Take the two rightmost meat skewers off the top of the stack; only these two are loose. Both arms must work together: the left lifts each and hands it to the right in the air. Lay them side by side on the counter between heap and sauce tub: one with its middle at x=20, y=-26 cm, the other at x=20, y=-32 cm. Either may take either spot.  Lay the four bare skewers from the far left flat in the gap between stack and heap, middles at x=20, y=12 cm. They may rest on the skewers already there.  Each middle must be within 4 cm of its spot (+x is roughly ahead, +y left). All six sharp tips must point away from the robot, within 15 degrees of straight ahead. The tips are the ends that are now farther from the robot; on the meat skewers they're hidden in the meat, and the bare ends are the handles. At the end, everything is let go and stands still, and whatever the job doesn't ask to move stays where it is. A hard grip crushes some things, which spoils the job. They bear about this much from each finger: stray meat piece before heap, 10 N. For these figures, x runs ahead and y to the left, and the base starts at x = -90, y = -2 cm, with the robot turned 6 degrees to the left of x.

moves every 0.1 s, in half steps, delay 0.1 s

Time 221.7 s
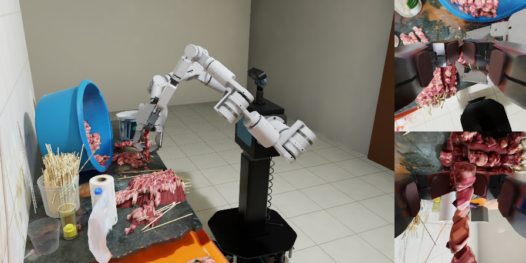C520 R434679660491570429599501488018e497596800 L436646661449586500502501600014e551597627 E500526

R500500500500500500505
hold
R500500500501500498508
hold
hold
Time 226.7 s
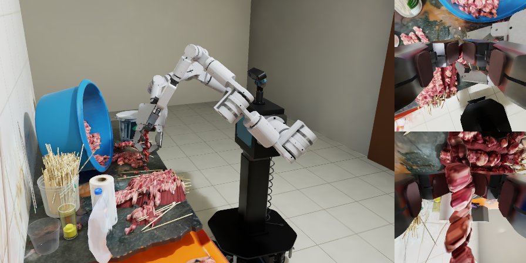C520 R434679660491571430599501488015e497596801 L436646660449586500502501600014e551597627 E500526

R500498500500500500508
hold
hold
R502502501500500500506
hold
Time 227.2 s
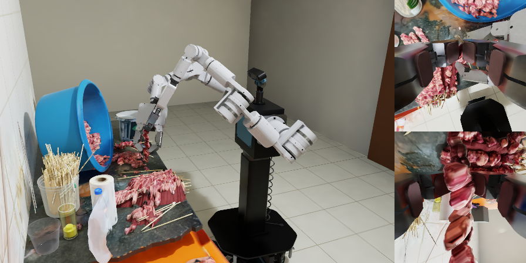C520 R434679660491570430599501488014e497596800 L436646660449586500502501600014e551597627 E500526

hold
hold
hold
R500500500500500500507
hold
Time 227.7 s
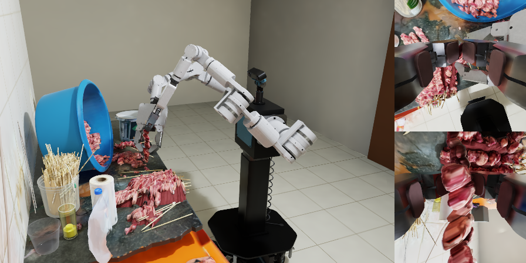C520 R434679660491570430599501488015e497596801 L436646660449586500502501600014e551597627 E500526

hold
R500500500500500500506
hold
R500500500500500500505
hold
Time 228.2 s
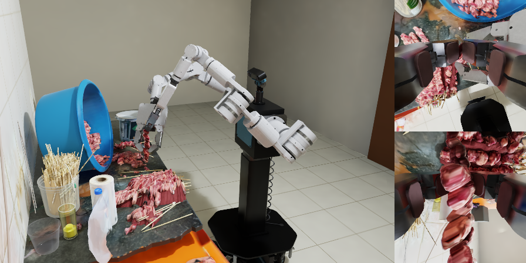C520 R434679660491570430599501488018e497596800 L436646660449586500502501600014e551597627 E500526

hold
R499500502501500498507
hold
hold
R500500500500500500506
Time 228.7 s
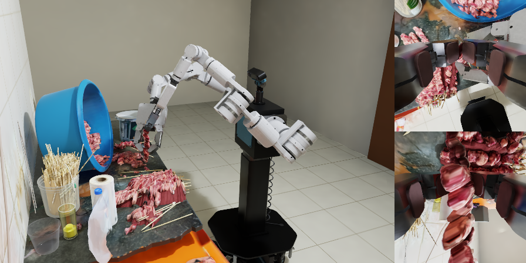C520 R434679660491570430599500488018e497596800 L436646660449586500502501600014e551597627 E500526

hold
hold
hold
hold
R502500501500500500507
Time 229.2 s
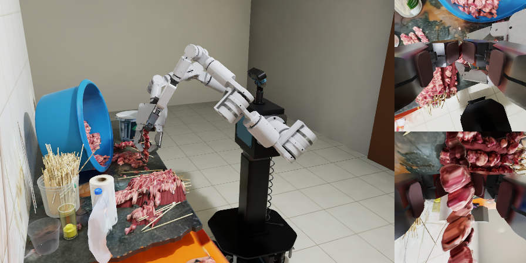C520 R434679660491570429599500488019e497596800 L436646660449586500502501600014e551597627 E500526

hold
hold
R500500500500500500506
hold
hold
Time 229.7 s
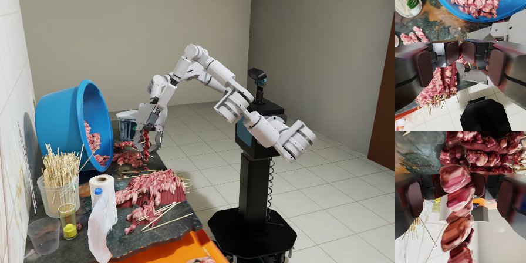C520 R434679660491570429599500488019e497596800 L436646660449586500502501600014e551597627 E500526

hold
hold
R500502500502500501507
hold
hold
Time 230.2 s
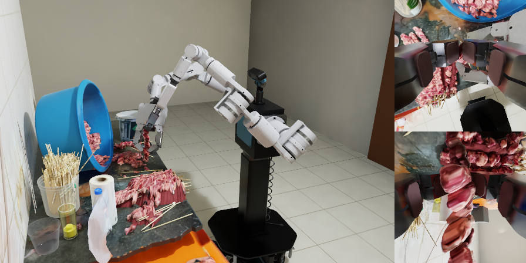C520 R434678660491571430599501488017e497596800 L436646660449586500502501600014e551597627 E500526

R500500500500500500506
hold
R500500500500500500505
hold
hold
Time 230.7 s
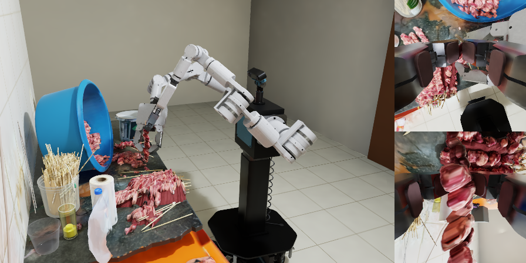C520 R434679660491571430599501488016e497596800 L436646660449586500502501600014e551597627 E500526

R499500502500500500507
hold
hold
R500500500500500500505
hold
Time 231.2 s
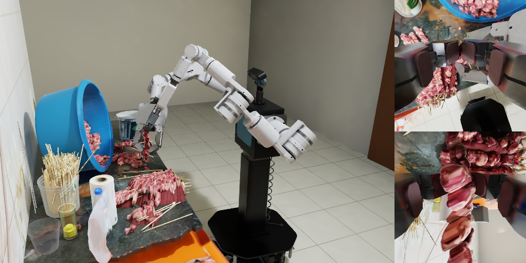C520 R434679660491571430599501488015e497596800 L436646660449586500502501600014e551597627 E500526

R500500500500500500505
hold
hold
R499500502500500500506
hold
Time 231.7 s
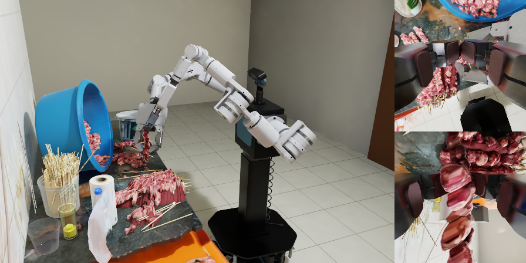C520 R434679660491571430599501488014e497596800 L436646660449586500502501600014e551597627 E500526

hold
R500500500500500500505
hold
R500500500500500500507
hold
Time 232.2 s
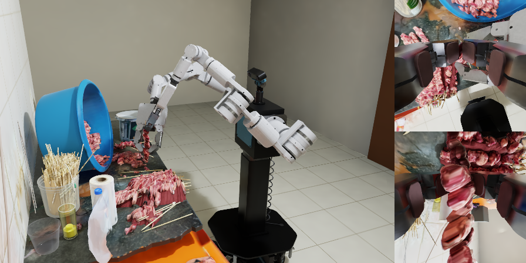C520 R434679660491570430599501488016e497596800 L436646660449586500502501600014e551597627 E500526

hold
R500500500500500500507
hold
hold
R500500500500500500505
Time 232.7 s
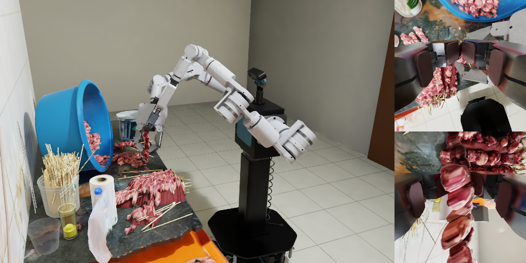C520 R434679660491570430599501488018e497596800 L436646660449586500502501600014e551597627 E500526

L504498501500500500524
L510496501500500500524
L515496498500500500540
L518496497500500500534
R500500500500500500507 L518496497500500500514
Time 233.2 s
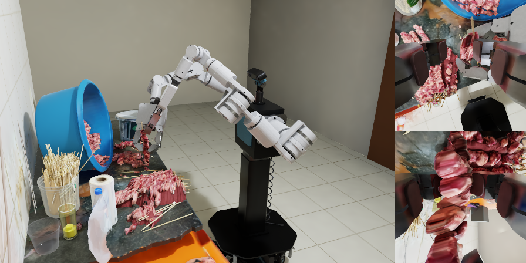C520 R434679660491570429599501488019e497596800 L439647660450586500502501600071e552596624 E500526

L517494499
L515494498
L509496498
L507498498502500501533
L509496498502500501530
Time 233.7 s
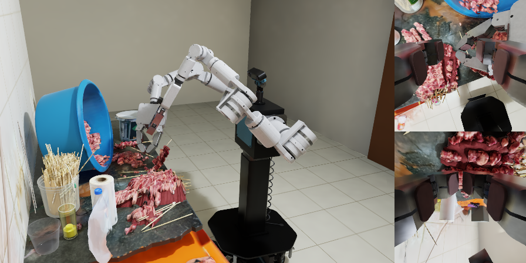C520 R434679660491570429599501488017e497596800 L442646659450586500501500600090e554595621 E500526

L511494497500500500510
L509496498
L506496500
L506496500
L506496500
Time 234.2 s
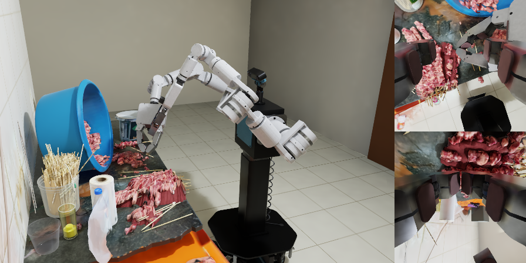C520 R434679660491570429599501488016e497596800 L444645659449586501502500600101e555594618 E500526

L506498500
L506498500
L504496499
L504496499
L504498499
